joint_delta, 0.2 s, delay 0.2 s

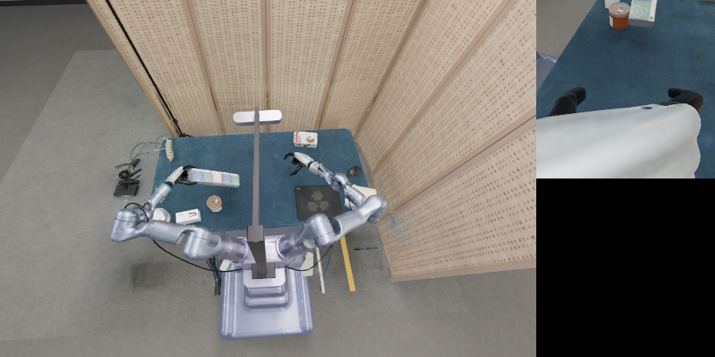R joints 21 -76 58 -89 6 -7 -72, 448 -165 227, -17 80 -58, 97 24 6, 94, tips -1 75 137, -8 155 143, -18 87 88, -34 86 78, -51 86 70. L joints -19 -51 -13 -79 109 59 -82, 388 335 263, 3 -91 -41, 100 4 -2, 68, tips -8 89 123, 2 146 142, 15 85 91, 30 85 78, 46 87 67. Camera -184 -21 1300, 46 -2 -89, -5 -100 0

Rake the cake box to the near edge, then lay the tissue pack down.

R495457502576525407523505t500500500i500500500 L460436493507487493471456t500499501i500500500
